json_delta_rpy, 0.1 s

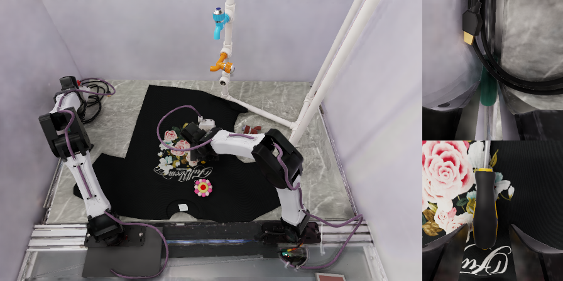R 304 -2 25, 49 1 -87, 2 -100 0, 56. L 486 571 22, 33 43 -84, 4 -89 -45, 24. Camera -190 9 945, 53 -4 -85, -2 -100 3

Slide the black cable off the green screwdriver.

{"right": {"position": {"x": -0.6, "y": 3.0, "z": 11.0}, "rotation": {"roll": 0.7, "pitch": -0.6, "yaw": -0.1}, "grip": 0.65}, "left": {"position": {"x": 4.8, "y": 2.2, "z": -0.2}, "rotation": {"roll": -0.2, "pitch": -0.9, "yaw": -0.1}}}
